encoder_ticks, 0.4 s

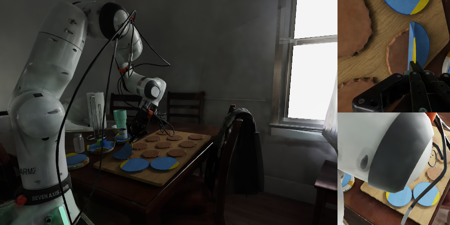R joints -5 26 24 -116 8 112 -58, 427 212 84, -52 13 -85, -81 25 53, 2. Camera -123 -622 437, 69 69 -21, 70 -71 -4
1991,2340,2325,731,2140,3326,1391,2

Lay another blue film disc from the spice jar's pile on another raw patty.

1987,2368,2320,755,2136,3321,1366,0
